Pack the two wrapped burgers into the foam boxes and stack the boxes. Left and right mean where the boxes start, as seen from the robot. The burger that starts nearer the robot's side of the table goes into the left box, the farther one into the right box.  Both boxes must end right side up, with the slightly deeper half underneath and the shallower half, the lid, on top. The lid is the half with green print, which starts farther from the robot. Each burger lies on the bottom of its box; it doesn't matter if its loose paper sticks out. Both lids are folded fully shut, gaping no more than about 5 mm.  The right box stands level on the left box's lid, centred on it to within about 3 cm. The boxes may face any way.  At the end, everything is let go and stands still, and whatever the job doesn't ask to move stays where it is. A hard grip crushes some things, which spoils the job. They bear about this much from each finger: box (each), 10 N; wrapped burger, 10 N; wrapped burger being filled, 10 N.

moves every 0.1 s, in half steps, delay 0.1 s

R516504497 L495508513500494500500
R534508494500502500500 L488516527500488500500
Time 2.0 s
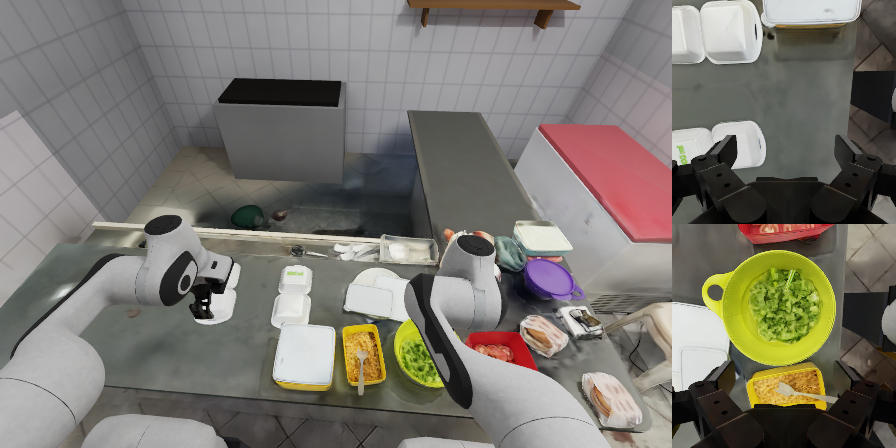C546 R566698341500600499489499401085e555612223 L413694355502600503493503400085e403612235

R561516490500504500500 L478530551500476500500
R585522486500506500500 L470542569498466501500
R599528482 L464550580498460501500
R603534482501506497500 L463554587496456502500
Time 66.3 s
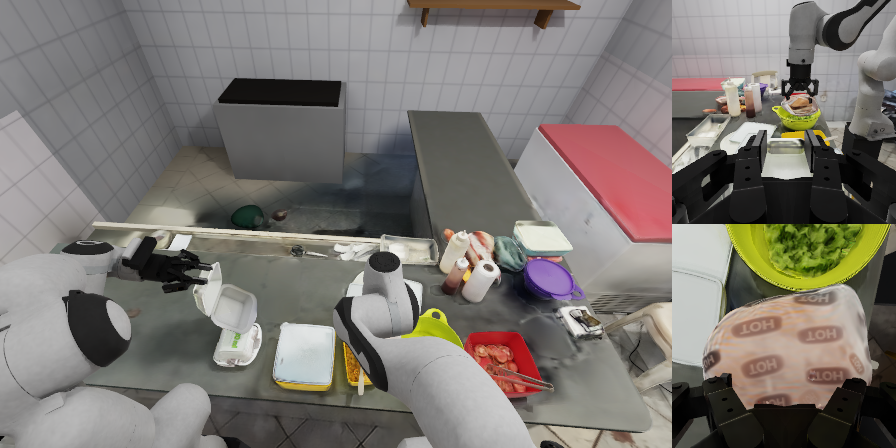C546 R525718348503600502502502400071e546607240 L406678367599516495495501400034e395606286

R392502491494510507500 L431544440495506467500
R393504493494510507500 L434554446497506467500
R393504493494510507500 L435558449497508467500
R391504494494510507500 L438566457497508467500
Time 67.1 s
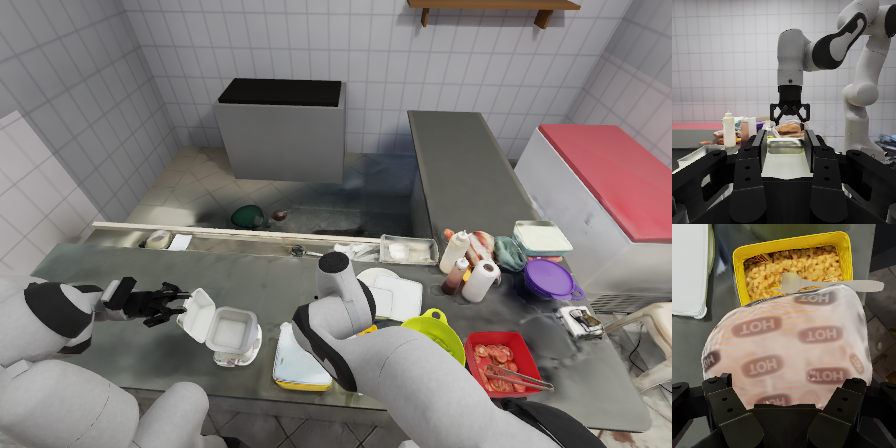C546 R497718347502600501495501400071e544606249 L390694355599485497497501400034e370616295

R450504499497504503500 L484526494498512496500
R460506502 L491520493498512501500
R468506501 L492516492499512503500
R468506501 L492518491499512503500
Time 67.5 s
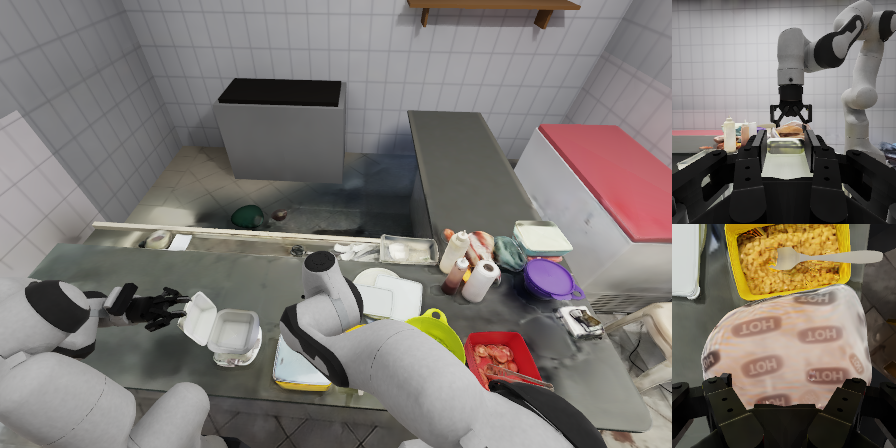C546 R488718347500600500493500400071e544605253 L389699355598481497497501400034e365620299

R470504500 L492520491499510503500
R472504501 L492522491499510503500
R475504502 L492522492499510503500
R477504501 L492522492499510503500
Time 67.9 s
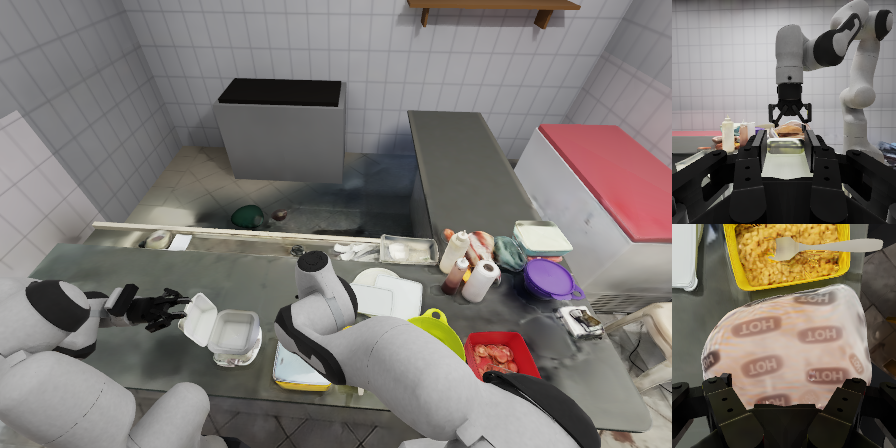C546 R485718347500600500493500400071e543605255 L388700355598481496496502400034e364621299

R477504501 L493524494497508503500
R481506501 L493520494498508505500
R487506501 L493518494498508505500
R492506501 L493516494498508505500
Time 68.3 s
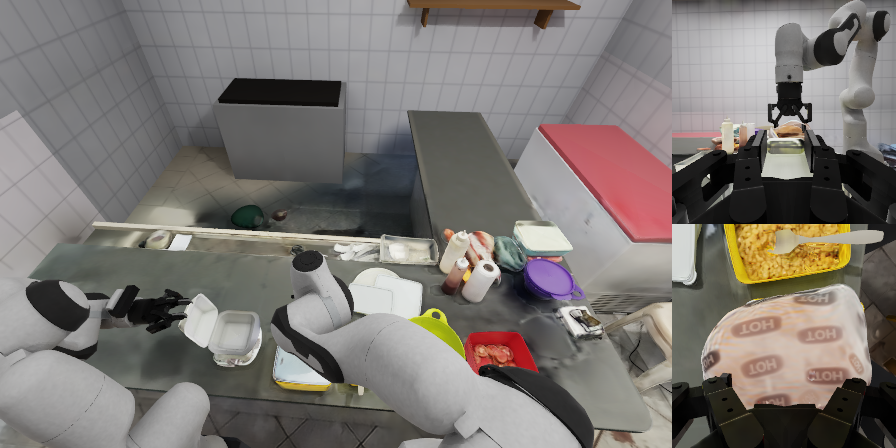C546 R482718347500600500493500400071e543605257 L388701355598480496496501400034e363622300

R496504502 L493516494499508507500
R496504502 L495516493499508507500
R496504502 L495514493499508507500
R496504500 L496512495498508505500
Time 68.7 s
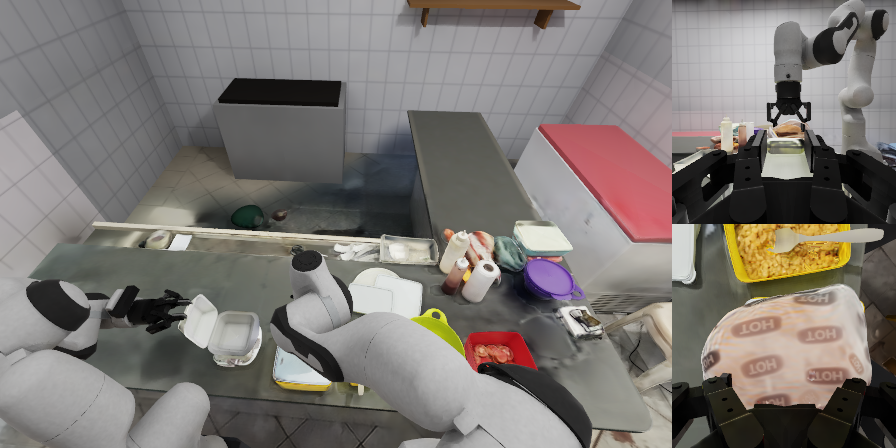C546 R482718347500600499493499400071e543605257 L388702355598481495495501400034e363622300

R496504500 L497508499499506503500
L498506501
hold
hold
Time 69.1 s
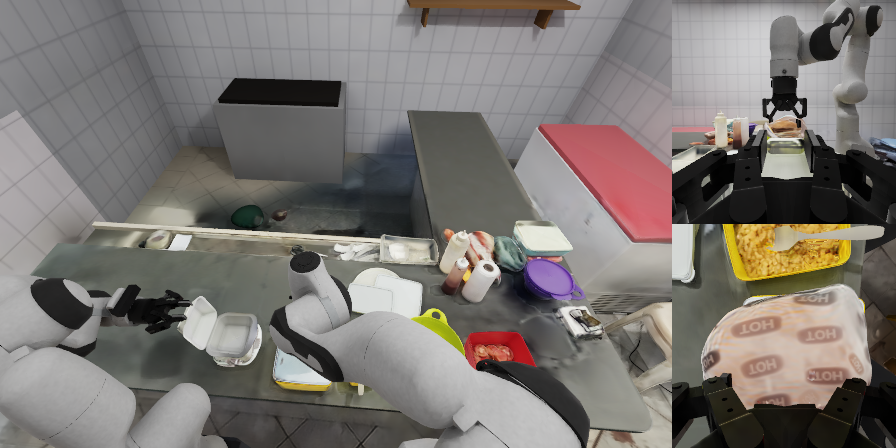C546 R481719347500600500493500400071e543605258 L388703354598483492492501400034e363623301

R503498501
L501498497
L501496497
L501496497
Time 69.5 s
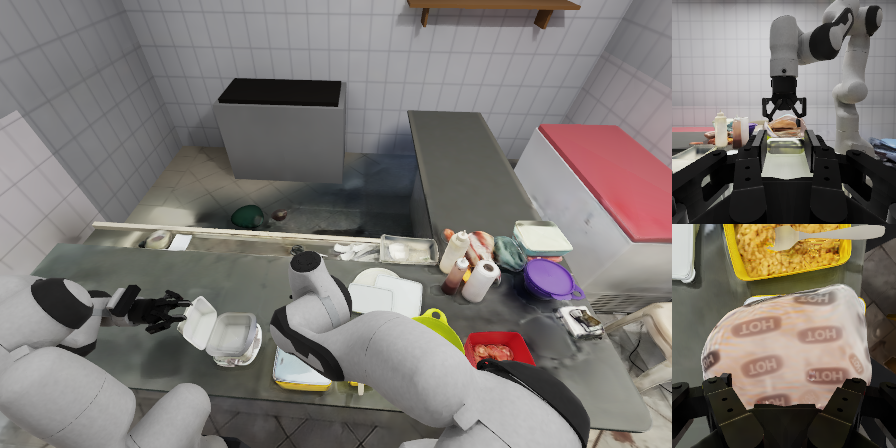C546 R481719347500600500493500400071e544605258 L387704355598483492492501400034e363623302

L501496497
L501496497
L501496497
L501496497
L501496497
L501496497
L501496497
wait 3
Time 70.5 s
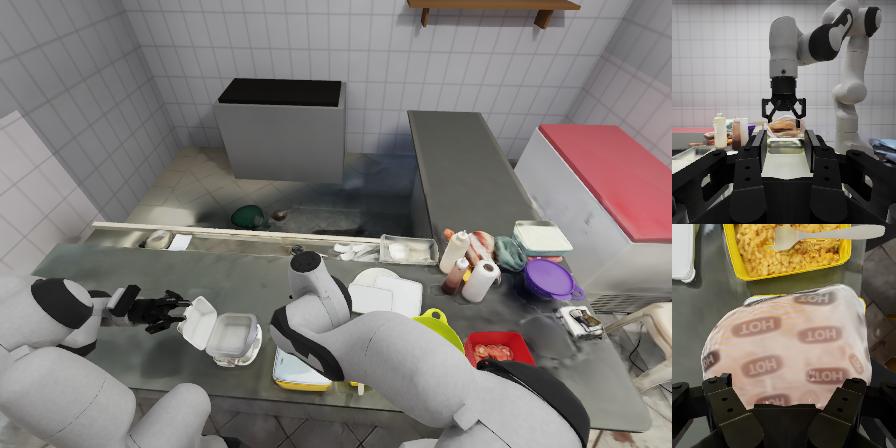C546 R481719347500600500493500400071e544605259 L387703354598482492492501400034e363623302

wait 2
R486498502
R467498503
R439496504
R412498507
R394500506
R387502509
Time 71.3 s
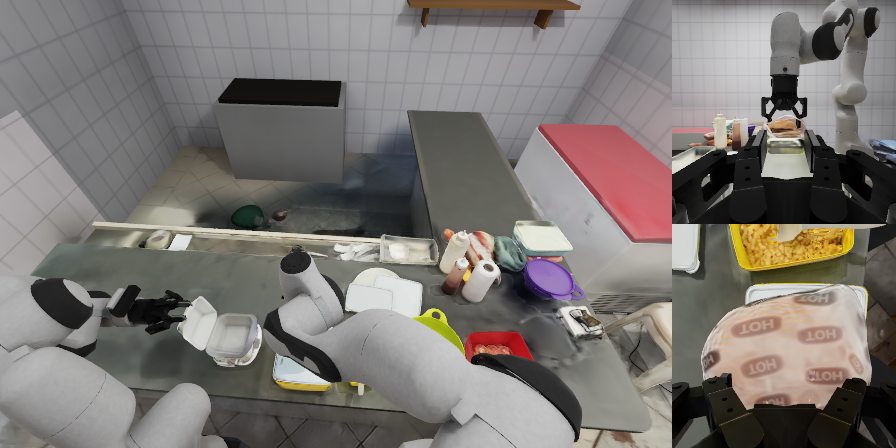C546 R475717347501600502494502400071e543605261 L387703354598482492492500400034e363623302

R385504510493504503500
R385504511493504503500
R385504511490504502500
R387504511490504502500
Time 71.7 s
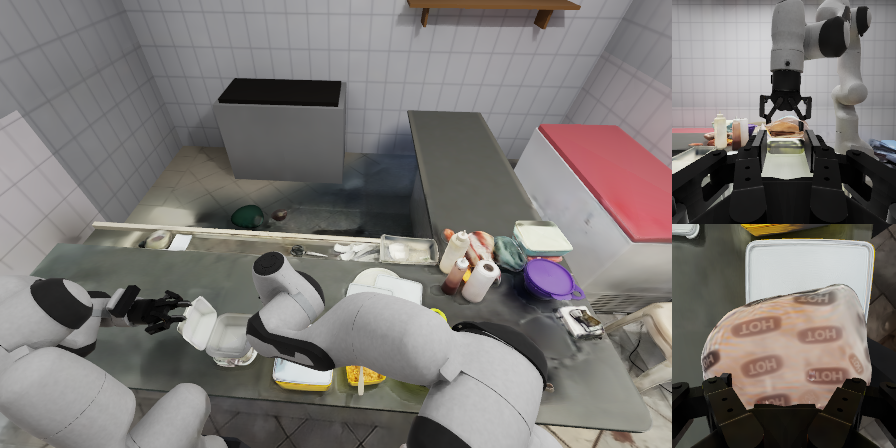C546 R460717348501600504494504400071e542607273 L387703354598482492492500400034e363623302

R387502511489504500500
R389500510491504499500
R390500512491504499500
R391500514491504499500
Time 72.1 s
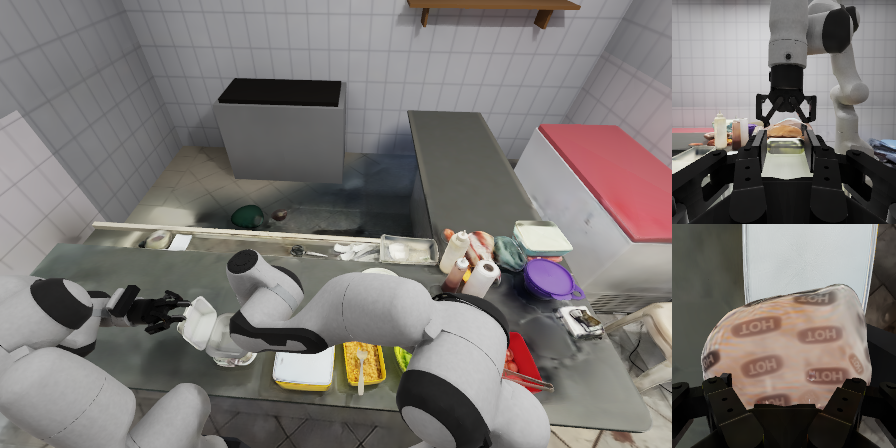C546 R445716349500600503494503400071e540611286 L387703354598482492492501400034e363623301

R393502515491504499500
R394502517493504499500
R394506517492504497500
R394510517492504497500
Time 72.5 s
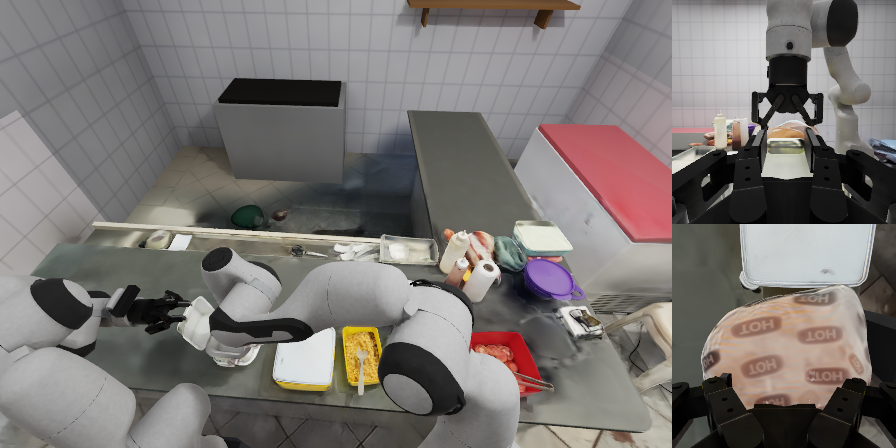C546 R430716350499600503494503400071e534617296 L387703354598482492492501400034e363623301

R400530516493504499500
R407548517493504499500
R432572518495504498500
R451586517494506496500
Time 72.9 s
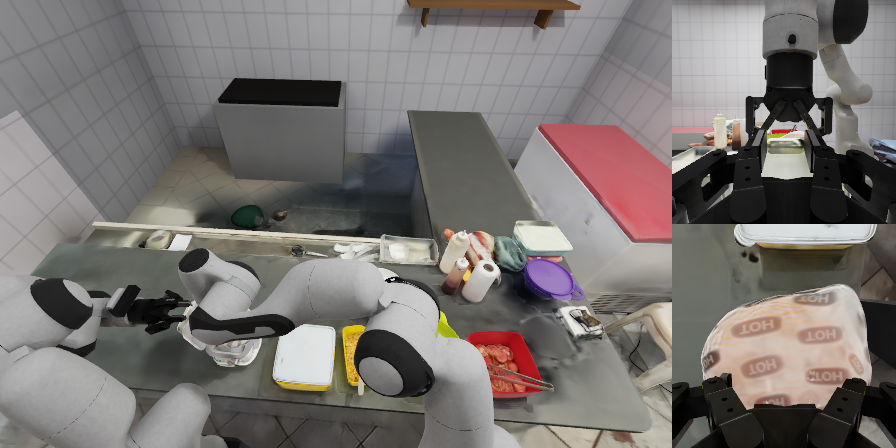C546 R417720350499600502495502400071e525625303 L388703354598482492492501400034e363623301

R471592514495506498500
R480590515496506500500
R485580515
R486568513
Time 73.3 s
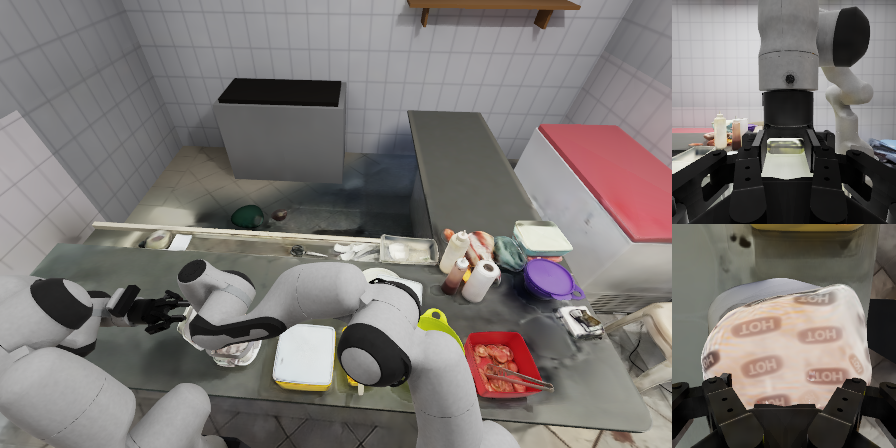C546 R414733351501600500494500400071e519632308 L388703354598482492492501400034e363623301

R485556511
R486546508
R488528507
R488516507
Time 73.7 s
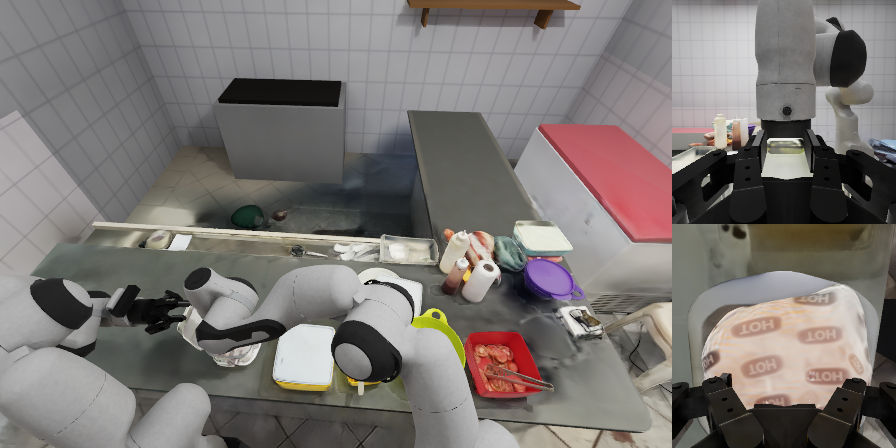C546 R413742351501600499494499400071e517636310 L387703354598482492492501400034e363623301

R489506509
R489502509
R489502509501504502514
R489502509501504502514
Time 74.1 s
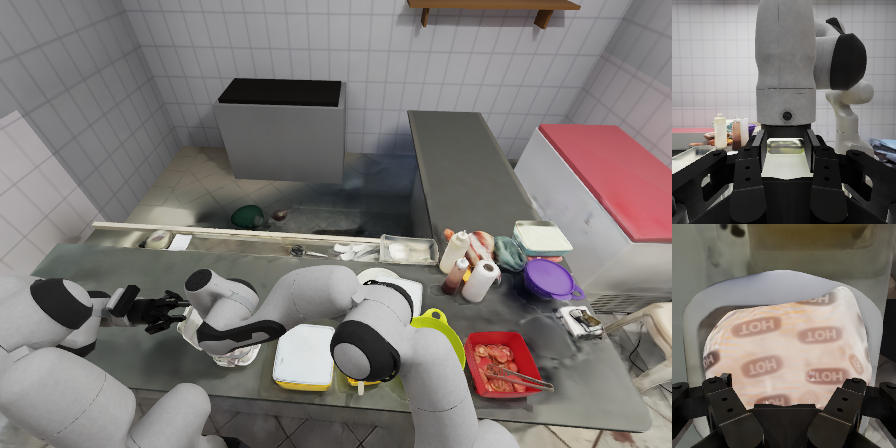C546 R413743351502600499494499400073e517637311 L387703354598482492492501400034e363623301

R488502507501502502510
R492506506
R496508502
R500508500
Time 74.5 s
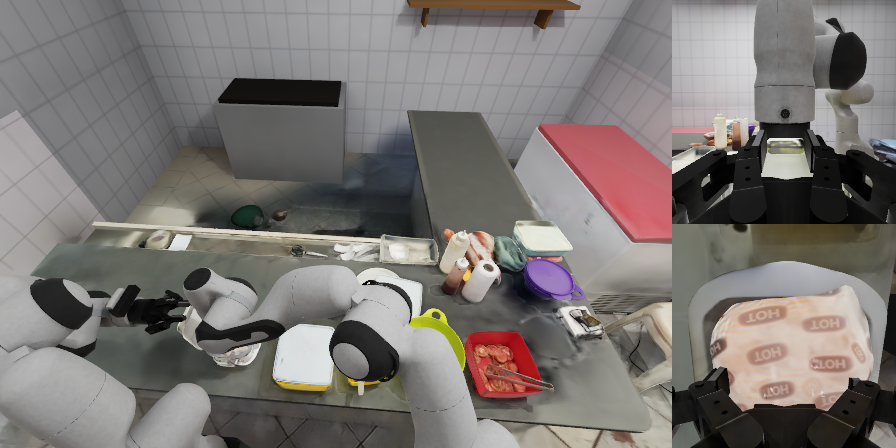C546 R412743352501600500493500400085e517637311 L388703354598482492492501400034e363623301

R502504499
hold
hold
hold
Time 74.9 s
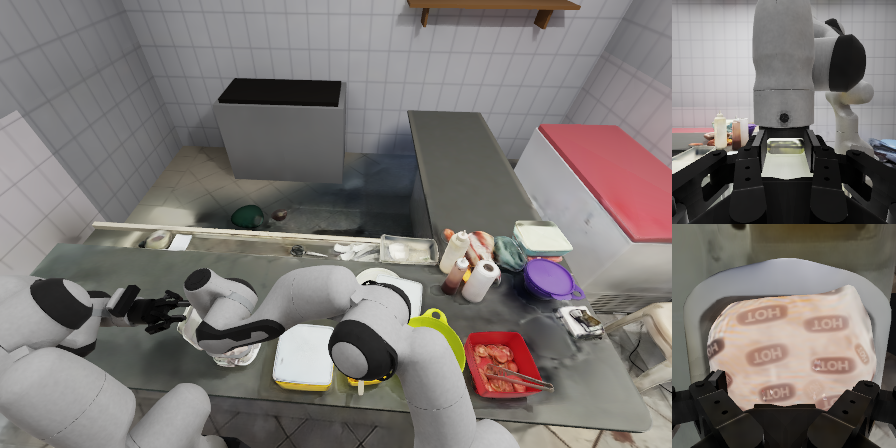C546 R412744352501600500493500400084e516638311 L388703354598482492492501400034e363623301

hold
R502478499
R502456499
R504426498 L500502500500500500512
R507402497 L500502500500500500512
R514404492 L500500500500500500510
R522402486
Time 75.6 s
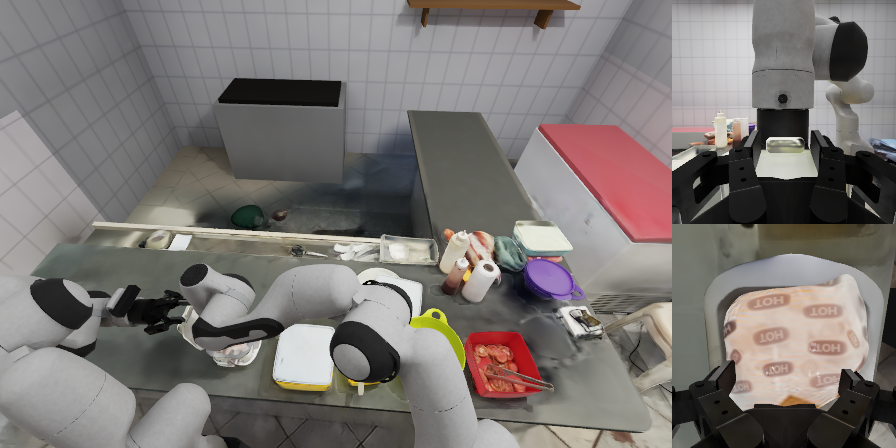C546 R410737354499600502492502400084e517636310 L388703354598483492492501400045e363623301

R528408484492500497500
R532418482492498497500
R529440481490498498500
R529450481490496496500
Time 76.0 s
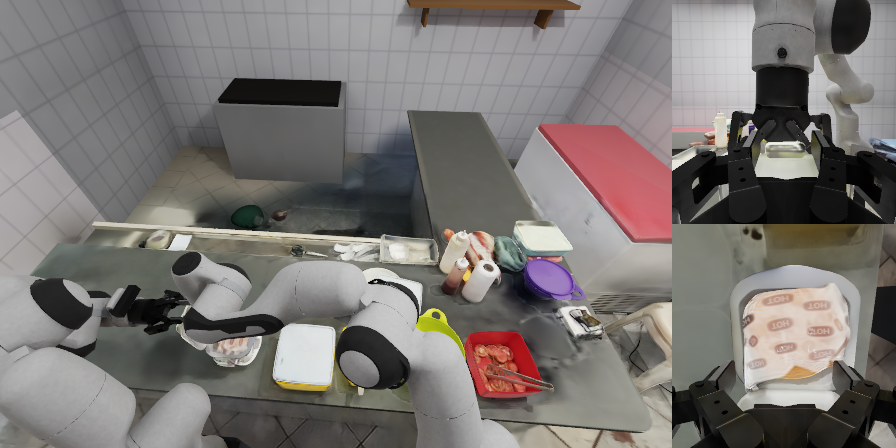C546 R410724354499600504491504400084e519631307 L388703354598483492492501400046e363623301

R530458479490496496500
R527460478490496496500
R527460478491496495500
R526462478492496497500
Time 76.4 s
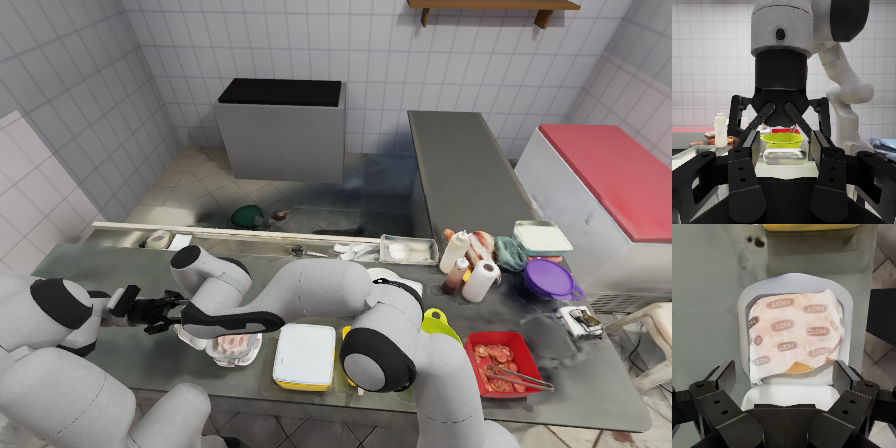C546 R412719355499600503491503400084e521629305 L388703354598483492492501400046e363623301

R526464478492496497500
R526468478490496498500
R527470478490496496500
R527472478490496496500
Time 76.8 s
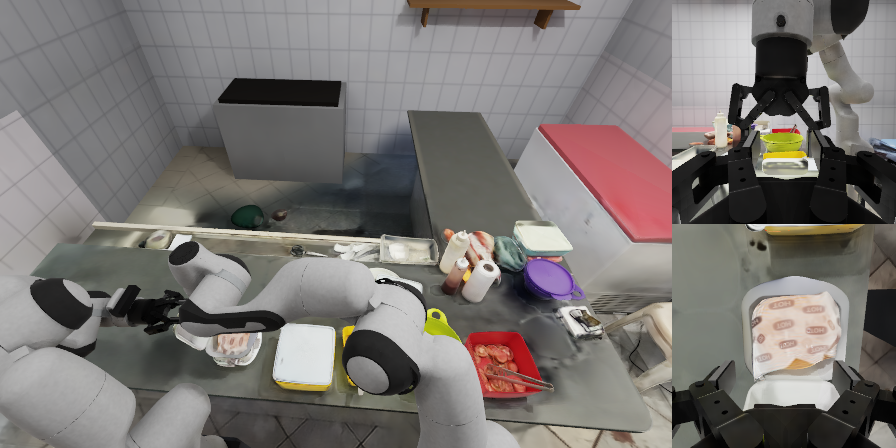C546 R412715355499600504491504401084e521628304 L388703354598483492492501400046e363623301

R523478477490496496500
R521482478490496498500
R519486479490496498500
R519488479490496498500
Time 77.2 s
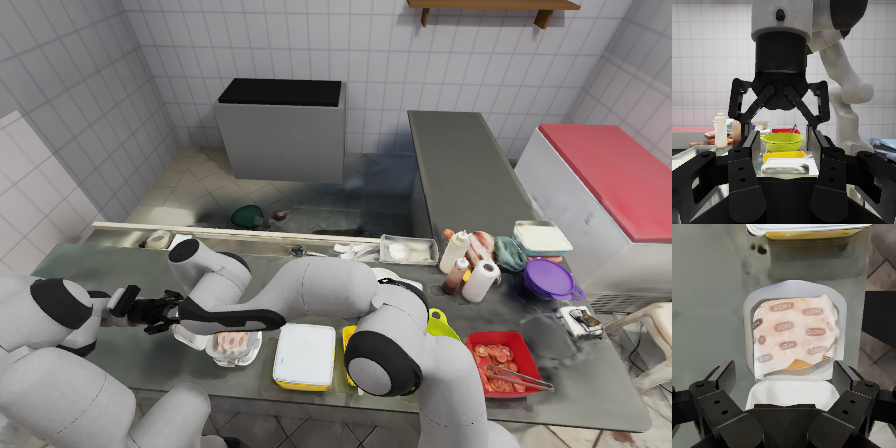C546 R413714355499600504490503401084e522627304 L388703354598483492492501400046e363623301

R519490479490494498500
R519490477490494498500
R518490481492496497500
R514492487
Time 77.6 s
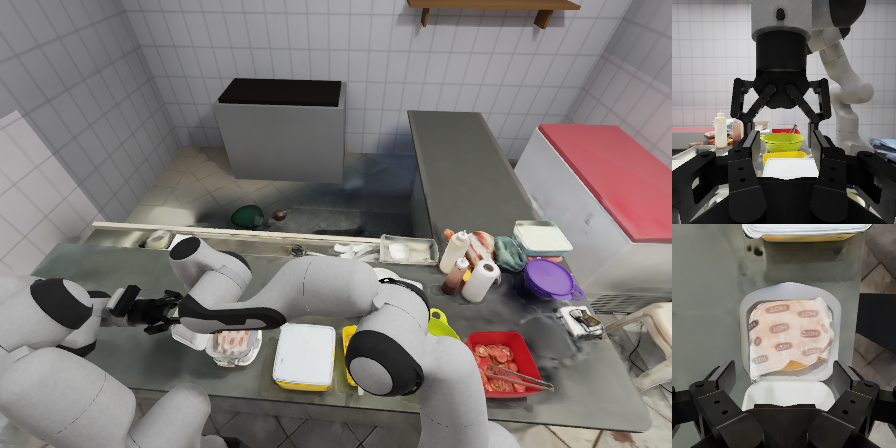C546 R414713353499600501492501400084e523627304 L388703354598483492492501400046e363623301

R509498492
R507502495
R503504497
R500504500
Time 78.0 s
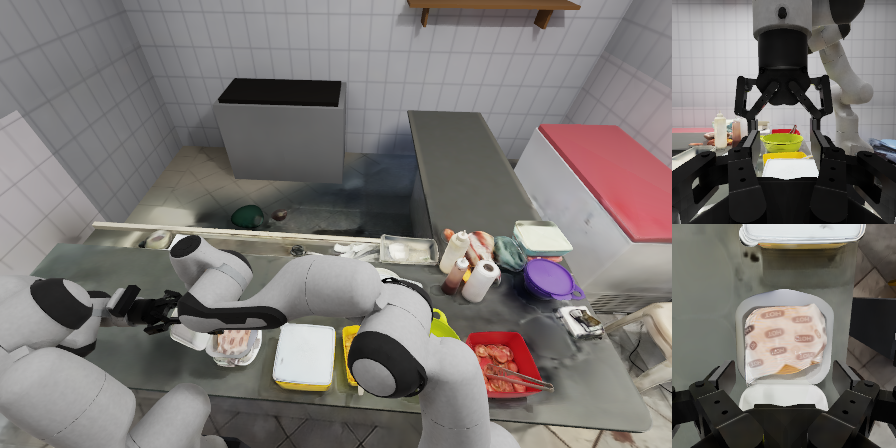C546 R416712352500600499493499400084e523626303 L388703354598482492492501400046e363623301

hold
R497500503
R497500503
R497500503
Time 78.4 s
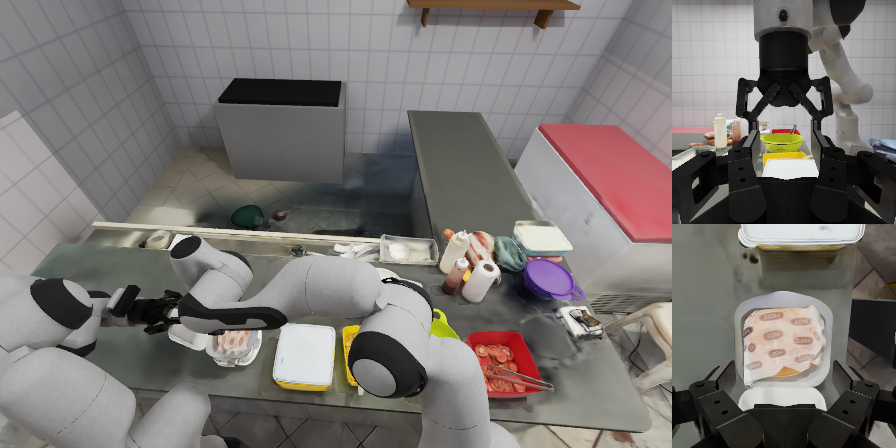C546 R416712351501600499493499400084e523625303 L388703354598482492492501400046e363623301

R496500502
R496500502
R496500502
R496500502
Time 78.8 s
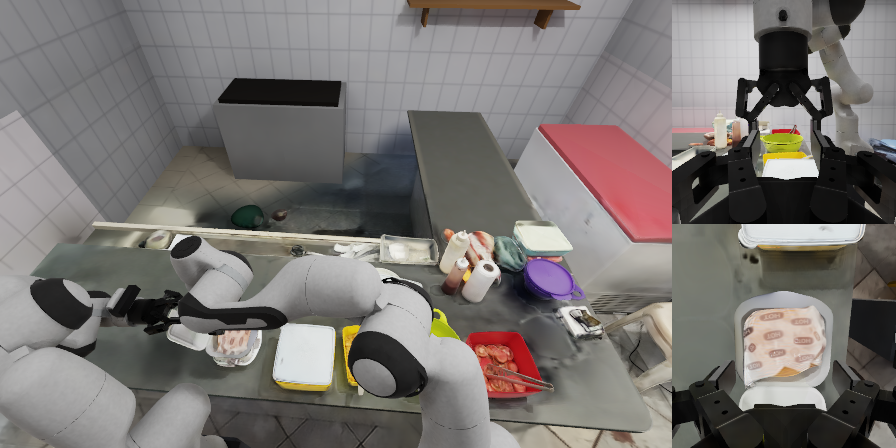C546 R416712352501600499493499400084e523625303 L388703354598482492492501400046e363623301

R496500502
R496500502
R496500502
R496500502
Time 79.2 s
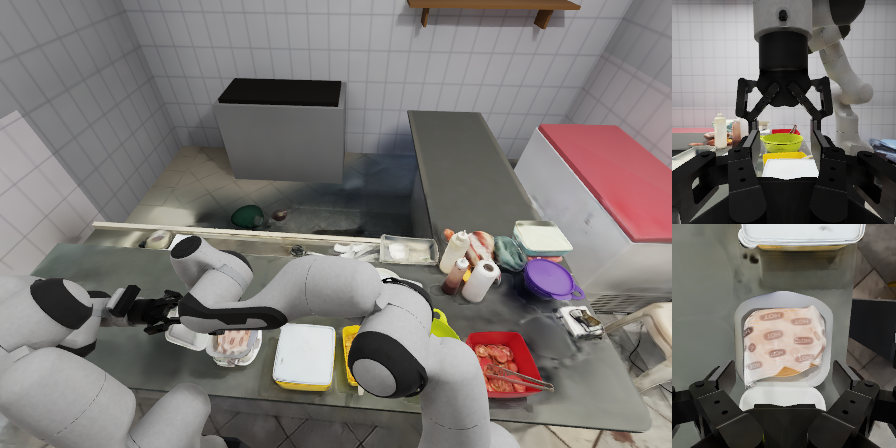C546 R416712352501600499493499400084e523625303 L388703354598482492492501400046e363623301

R496500502
R496500502
hold
hold
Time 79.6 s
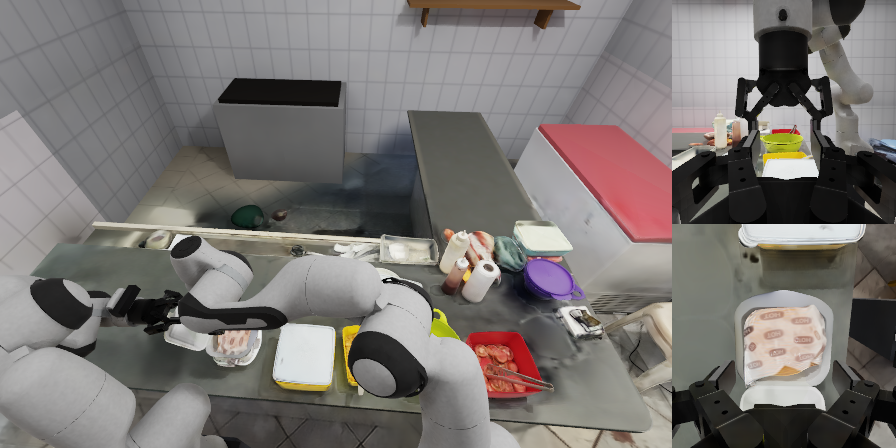C546 R416712352500600499493499400084e523625303 L388703354598482492492501400046e363623301

hold
hold
hold
hold
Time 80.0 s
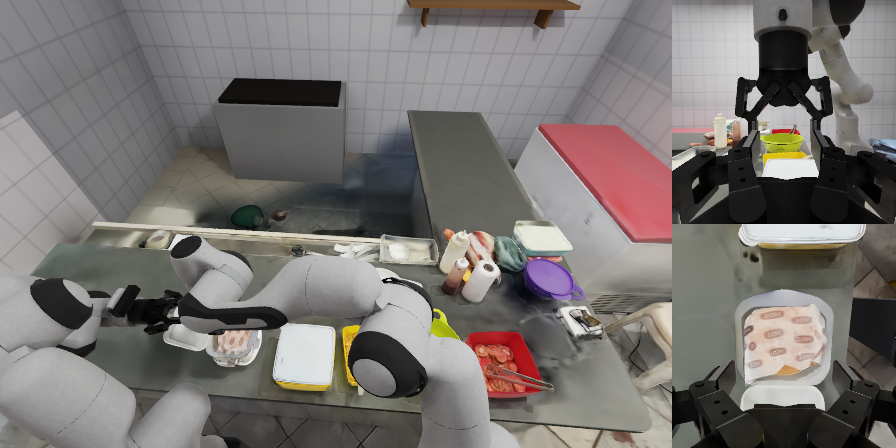C546 R416712352500600499493499400084e523625303 L388703354598482492492501400046e363623301

hold
hold
hold
hold
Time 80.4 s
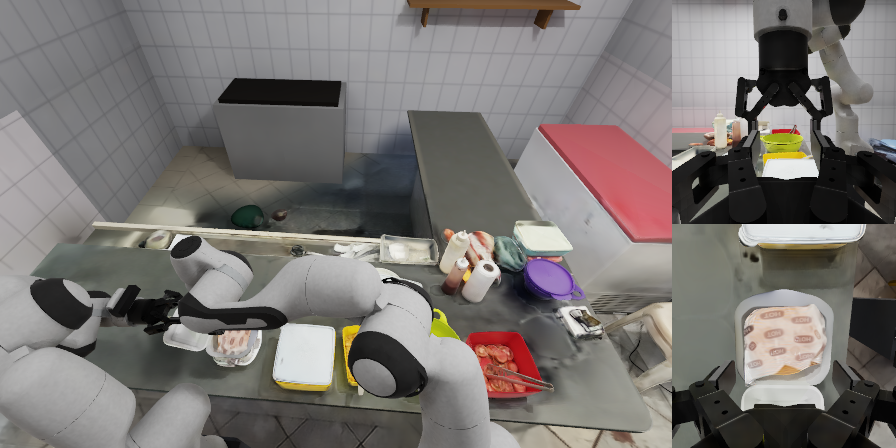C546 R416712352500600499493499400084e523625303 L388703354598482492492501400046e363623301

hold
hold
hold
R515498500 L482504503
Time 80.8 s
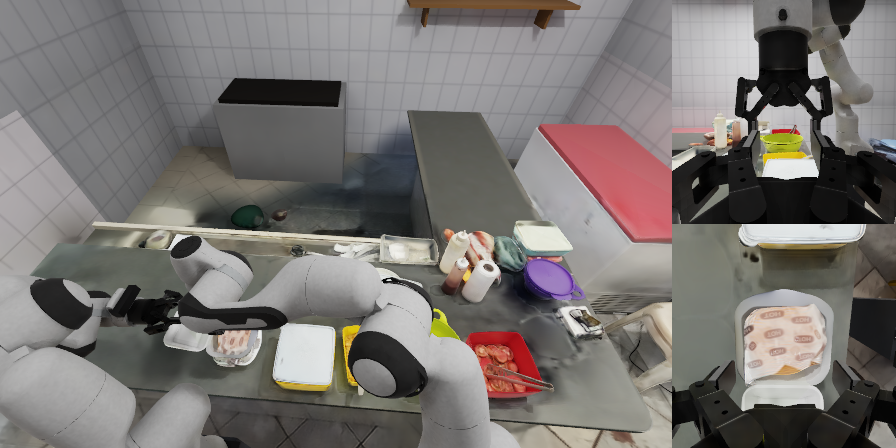C546 R416712352500600499493499400084e524625303 L388703354598482492492501400046e363623301

R532498499 L465506504
R561494496 L443510504500500515500
R588492493 L426514505502500530500
R608488489 L421522503501502543500
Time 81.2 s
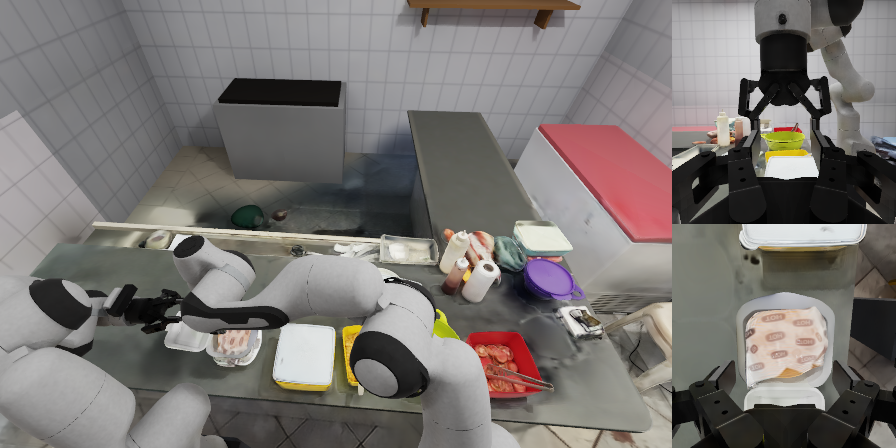C546 R418712352500600499492499400084e525624302 L384703355599485493493501400046e363623301

R619486484 L423530502501502554500
R622488481 L440542502502502560500
R622490476 L456554499500502563500
R622492475 L479562496500502563500
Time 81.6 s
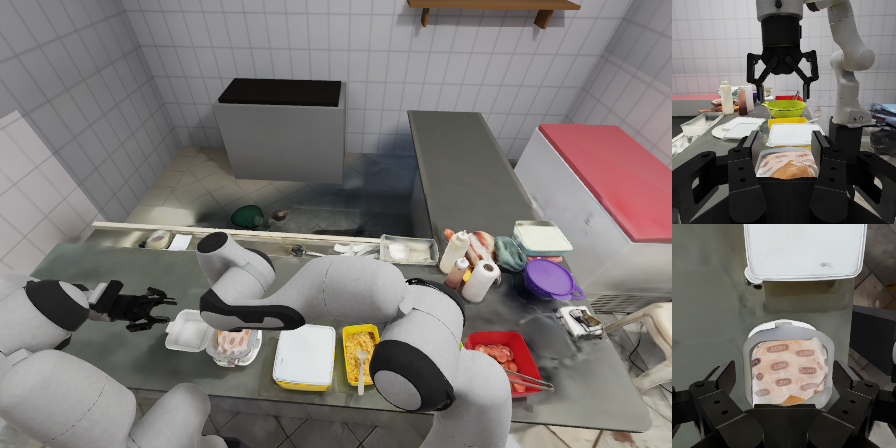C546 R431710353500600498491498400084e533617296 L374707356600507494494502400046e365621299

R622494475 L497570493500504563500
R622494476504496498500 L528560488500504561500
R621494477504496498500 L550548485500504563500
R621494479506496498500 L568520480500502563500
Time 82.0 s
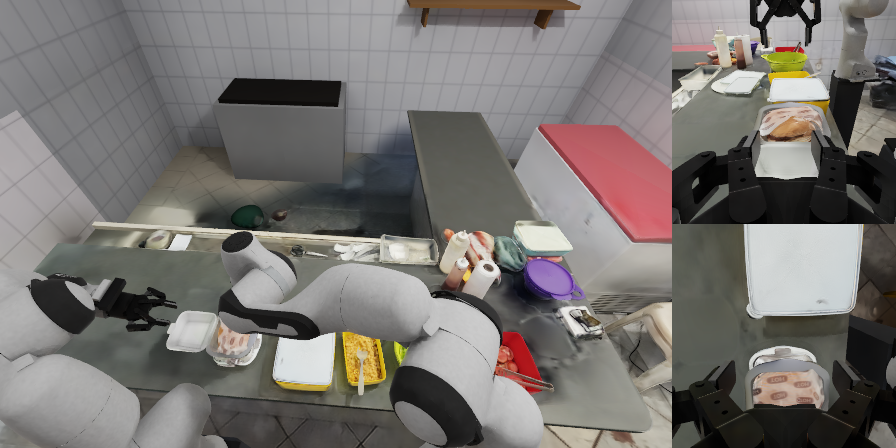C546 R445709351499600498491497400084e539610285 L372716357594533494493501400046e373615296

R620494480506496498500 L575498477501502565500
R620496480506496498500 L577482472502502566500
R620496482 L574476471503500568500
R620496482 L574480471503500568500
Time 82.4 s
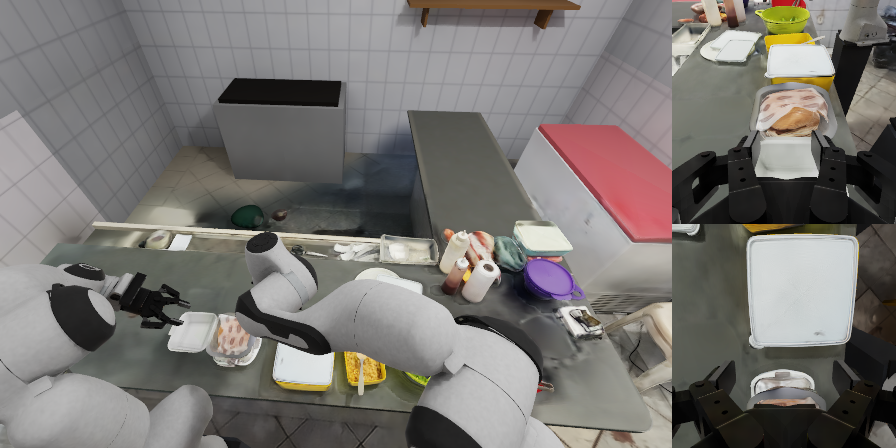C546 R460707350500600498491498400084e543606272 L382715358582556494492501400046e390608288

R619496482 L573486471505500568500
R618496481 L573496471505500568500
R616496481 L571502472505498568500
R615498480 L569512473506498567500
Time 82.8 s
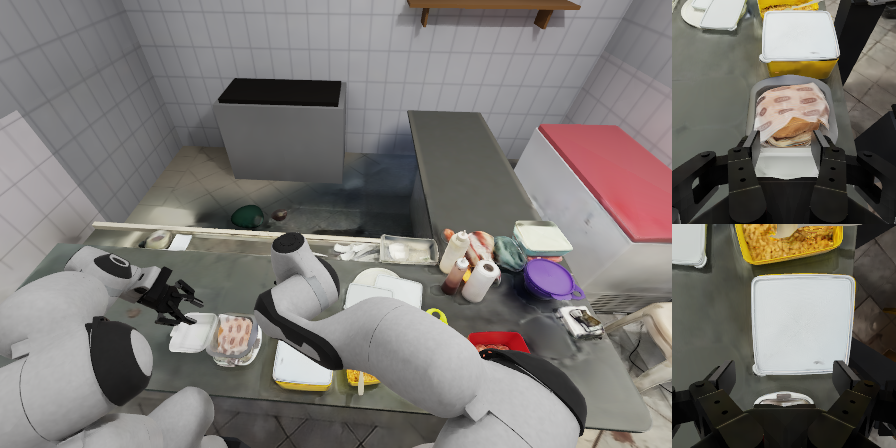C546 R474706349500600499492499400084e546605260 L394712356563577494491499400046e412604273

R615498480 L566516476508498566500
R614498478 L562524478508498566500e609546373
R614498476 L559528481510496565500e593552380
R585500475 L554536484509498563500
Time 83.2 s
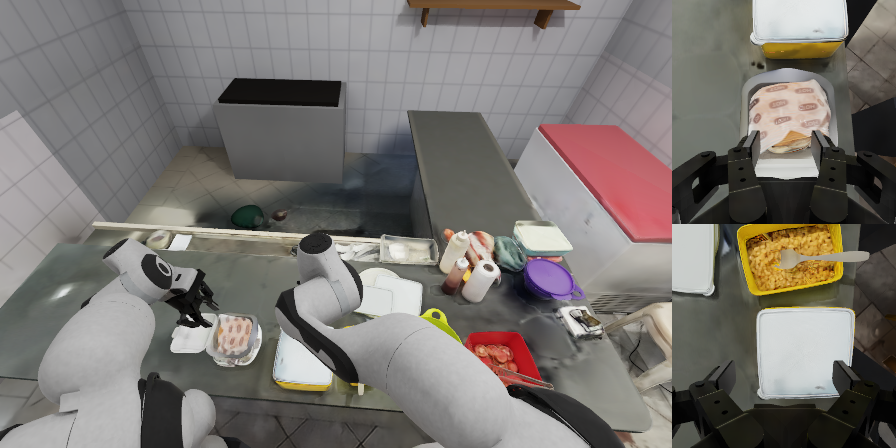C546 R489704349500600501492501400084e548605250 L406714354538592494491498400046e428608258

R556502474 L548540484509498563500
R531504476 L536544487509498557500
R519506477 L526544489508500551500
R515506479495496498500 L514542492507500536500
